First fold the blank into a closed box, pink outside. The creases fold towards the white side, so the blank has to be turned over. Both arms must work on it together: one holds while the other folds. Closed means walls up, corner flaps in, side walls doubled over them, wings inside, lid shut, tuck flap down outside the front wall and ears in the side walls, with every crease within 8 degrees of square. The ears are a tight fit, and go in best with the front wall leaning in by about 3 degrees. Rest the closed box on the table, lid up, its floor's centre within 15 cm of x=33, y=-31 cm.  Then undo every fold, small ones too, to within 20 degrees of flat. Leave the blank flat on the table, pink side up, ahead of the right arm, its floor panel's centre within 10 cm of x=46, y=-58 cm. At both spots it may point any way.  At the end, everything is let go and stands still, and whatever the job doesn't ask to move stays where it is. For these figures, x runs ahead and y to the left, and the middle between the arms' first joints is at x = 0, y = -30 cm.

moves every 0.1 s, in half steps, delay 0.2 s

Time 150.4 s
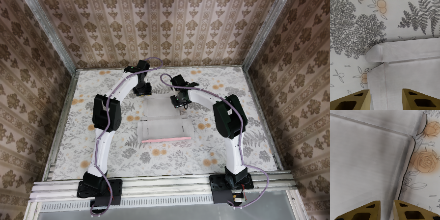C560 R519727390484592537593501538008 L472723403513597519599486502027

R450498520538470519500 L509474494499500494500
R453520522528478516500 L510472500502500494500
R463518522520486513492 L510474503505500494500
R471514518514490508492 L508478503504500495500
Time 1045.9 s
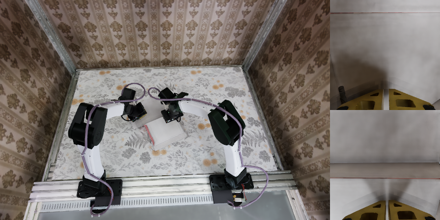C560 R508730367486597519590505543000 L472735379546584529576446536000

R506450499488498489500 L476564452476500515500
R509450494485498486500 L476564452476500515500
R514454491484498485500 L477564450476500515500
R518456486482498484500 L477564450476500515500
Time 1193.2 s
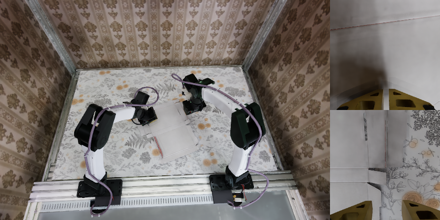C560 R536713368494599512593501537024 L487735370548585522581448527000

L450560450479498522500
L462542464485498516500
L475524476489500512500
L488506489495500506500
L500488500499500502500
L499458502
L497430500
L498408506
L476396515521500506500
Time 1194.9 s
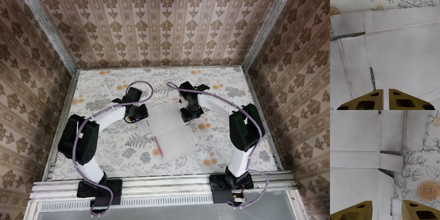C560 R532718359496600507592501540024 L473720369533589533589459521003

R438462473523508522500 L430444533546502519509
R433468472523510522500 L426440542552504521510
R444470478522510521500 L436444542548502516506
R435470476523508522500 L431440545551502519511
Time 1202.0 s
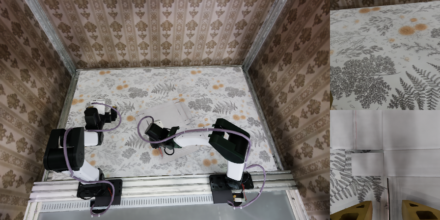C560 R489734337469588537591517538024 L418716380495542591600507502093

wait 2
R499498502500500500476
R499498502500500500476
R499498502500500500492
hold
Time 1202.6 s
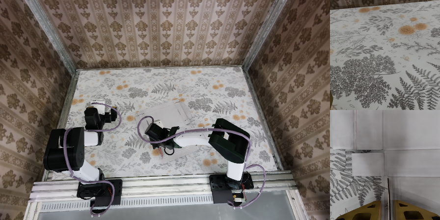C560 R489734337468588536591517538002 L418717380495542591600507502093

hold
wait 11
R501482498
R501466498
R501450498
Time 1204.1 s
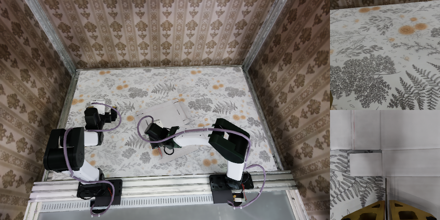C560 R488733337469588536591517538001 L418717380495542591600507502093

R501436498
R508406496500496503499
R512378494502490504499
R514360491502486504499
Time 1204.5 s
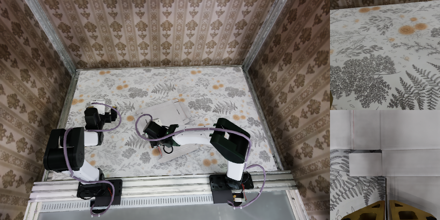C560 R488729337471589535591515538001 L418717380495542591600507502093

R518358489500484503499
R524378481499482502499
R529398475497482498499
R532410471496480495499
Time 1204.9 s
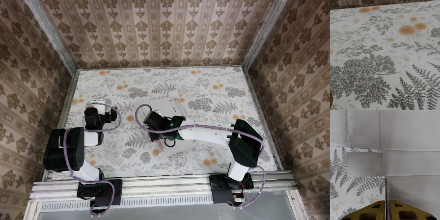C560 R488708339465586536588518544001 L418717380495542591600507502093

R529410472497480498499
R528406473498480499499
R528402473497482500499
R527396471496478505499
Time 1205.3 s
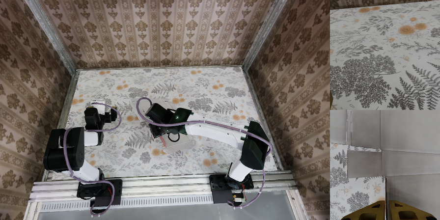C560 R491696337464588532585516551001 L418717380495542591600507502093

R530394470494474508499
R535394467490472510499
R532390464490470510499
R527416465484474518499
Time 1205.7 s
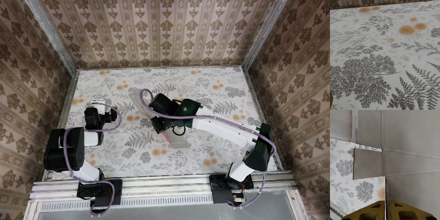C560 R493681336459587527579519558001 L418717380495542591600507502093

R524444465476478525499
R524468468468482529499
R516470469467484533499
R511472466466484535499
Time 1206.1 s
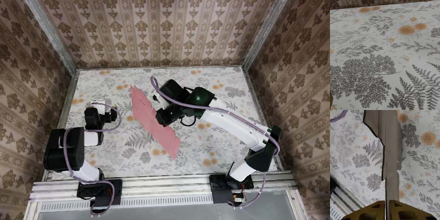C560 R496671336450585516572531562001 L418717380495542591600507502093

R506470462467484537499
R504466465467484540499
R501462466467484543499
R496462469478486536499
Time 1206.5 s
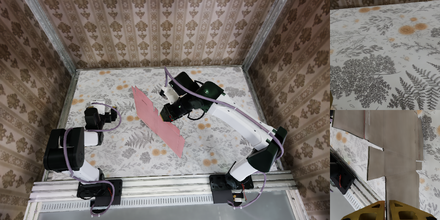C560 R499670335439579501566550556001 L418717380495542591600507502093

R490466470488488529499
R489468472497488520499
R491472476501490518499
R494476478502492514499
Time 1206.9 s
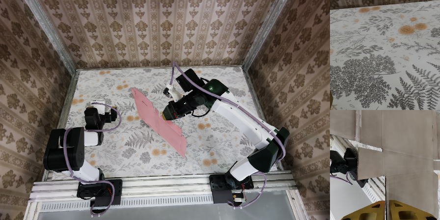C560 R500668334432573492560561552001 L418717380495542591600507502093

R494476481502494514499
R496480485503494512499
R496486489501496508499
R496496495
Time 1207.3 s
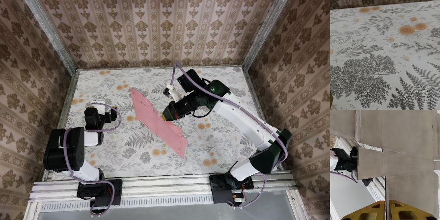C560 R499665332429569491555564554001 L418717380495542591600507502093

R496502499
R499506502
R499506502
R500506503
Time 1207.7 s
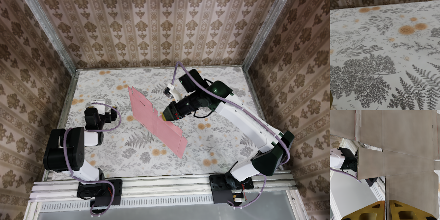C560 R499664331427568490553565554001 L418717380495542591600507502093

R500504503
R500504503
R500504500
R500504500
R500504500
R500504503
R500504503
R500504500
R500504500
hold
R500504503
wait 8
R500508500499500502499
R502512501496500505499
R500516500495500506499
R498510499494500511499
R496500502494500515499
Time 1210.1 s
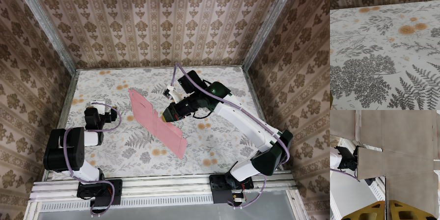C560 R499668331429569488555565552001 L418717380495542591600507502093

R496494502494500518499
R497486500498500516499
R498482499500500513499
R500476497502502511499
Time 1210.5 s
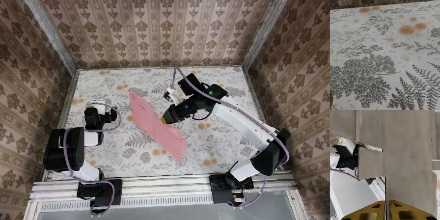C560 R499672332427567485553569550001 L418717380495542591600507502093

R500474497502502511499
R501476496500502510499
R502474497500502510499
R502476497501500508499
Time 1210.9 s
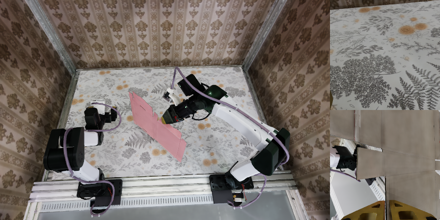C560 R499672332426566486552569550001 L418717380495542591600507502093

R502482497501500506499
R500490497
hold
hold
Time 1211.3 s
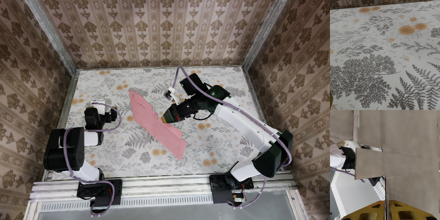C560 R499670331424563486550571550001 L418717380495542591600507502093

R512502517502504501499
R526504532502510501499
R537506543500514500499
R541508546501512498499
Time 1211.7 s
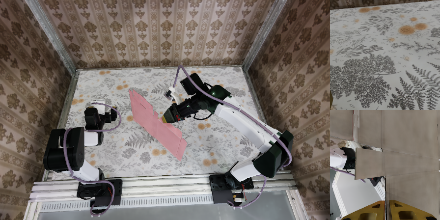C560 R500669332423563487550571549001 L418717380495542591600507502093

R540508540501510498499
R542510534501508498499
R543514533501508498499
R546516532500508497499
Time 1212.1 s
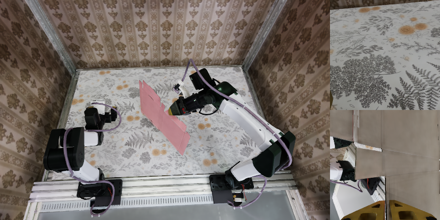C560 R506669341422562495554572544001 L418717380495542591600507502093

R548518529500508497499
R548516526498508496499
R549520522498508496499
R549520522496508495499
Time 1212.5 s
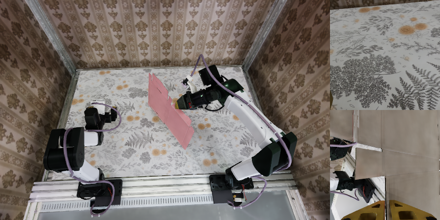C560 R514670350421561504557572539001 L418717380495542591600507502093

R551522519496508495499
R551520519496510495499
R551522516495510496499
R551522516495510496499
